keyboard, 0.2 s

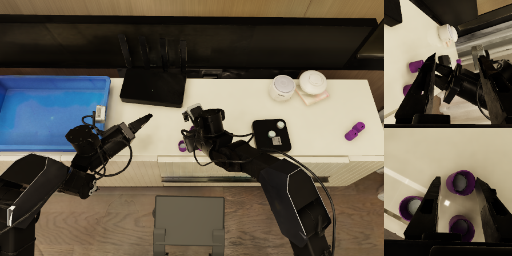R 22 813 390, -31 71 63, 90 -1 44, 34. L -111 710 374, 73 5 68, 28 -93 -23, 41. Camera 854, 2 90 44, 100 -2 0

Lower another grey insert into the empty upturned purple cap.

R> d16 r24 s1 k1 e1 z9
